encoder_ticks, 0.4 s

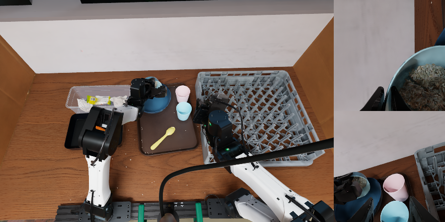R joints 26 65 34 16 17 26, 365 -144 252, 96 10 -26, 0 -93 -37, 33. L joints -17 128 74 37 3 85, 582 63 133, 90 -33 -27, -28 2 -96, 7. Camera -13 2 849, 50 -1 -87, -3 -100 -1
2344,2783,2431,2229,2247,2349,33,1850,3500,2894,2466,2084,3017,7

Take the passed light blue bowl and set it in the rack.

2385,2888,2497,2265,2294,2409,32,1818,3466,2822,2600,2037,3165,0
